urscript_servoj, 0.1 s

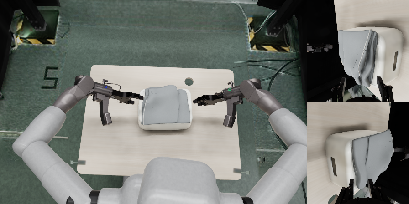R joints 72 46 -101 -62 -63 -58 -25, 456 -151 154, -1 77 -64, -1 64 77, 31. L joints -63 49 87 -67 58 -59 16, 449 139 174, 2 -81 -59, -1 59 -81, 70. Camera 33 49 1286, 35 1 -94, 4 -100 0
servoj([1.2486, 0.8029, -1.7653, -1.0829, -1.0911, -1.0170, -0.4369]) # right
rq_move(141) # right
servoj([-1.1042, 0.8635, 1.5222, -1.1738, 1.0078, -1.0312, 0.2790]) # left
rq_move(1) # left

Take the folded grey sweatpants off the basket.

servoj([1.2486, 0.8004, -1.7680, -1.0830, -1.0944, -1.0170, -0.4399]) # right
rq_move(137) # right
servoj([-1.1071, 0.8665, 1.5248, -1.1783, 1.0040, -1.0245, 0.2767]) # left
